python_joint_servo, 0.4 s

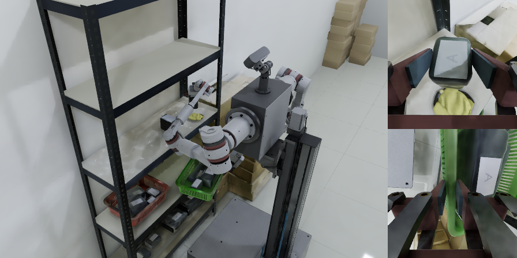R joints 103 -62 -146 -105 7 68 -44, 280 -192 -337, 44 11 -89, 87 21 46, 14. L joints 19 110 -20 -75 -32 72 -42, 553 -236 125, 53 -55 -65, -71 -70 1, 57. Camera -543 1270 1145, 48 -67 -56, -81 -59 0
right.servo_j([1.798, -1.080, -2.547, -1.825, 0.126, 1.193, -0.766])
right.gripper.move(0.014)
left.servo_j([0.338, 1.927, -0.352, -1.314, -0.560, 1.257, -0.732])
left.gripper.move(0.057)

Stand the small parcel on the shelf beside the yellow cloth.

right.gripper.move(0.000)
left.servo_j([0.335, 1.952, -0.245, -1.211, -0.488, 1.192, -0.880])
left.gripper.move(0.016)
